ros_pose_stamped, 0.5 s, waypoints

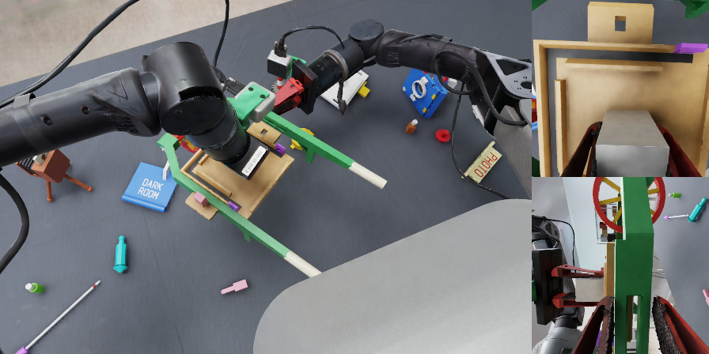R 498 -80 237, -27 96 -5, 3 -4 -100, 24. L 420 17 274, 12 -21 -97, -86 -51 1, 32. Camera 169 79 783, 37 -16 -91, -40 -92 0
right_pose: {position: {x: 0.4982, y: -0.0802, z: 0.2372}, orientation: {x: -0.715, y: -0.106, z: 0.089, w: 0.685}}
right_gripper: {position: 0.0237}
left_pose: {position: {x: 0.4197, y: 0.0169, z: 0.2742}, orientation: {x: 0.862, y: -0.493, z: 0.102, w: 0.062}}
left_gripper: {position: 0.0320}

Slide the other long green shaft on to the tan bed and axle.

right_pose: {position: {x: 0.4887, y: -0.0611, z: 0.2388}, orientation: {x: -0.715, y: -0.105, z: 0.087, w: 0.685}}
right_gripper: {position: 0.0000}
left_pose: {position: {x: 0.4192, y: 0.0166, z: 0.2745}, orientation: {x: 0.860, y: -0.497, z: 0.103, w: 0.061}}
left_gripper: {position: 0.0000}
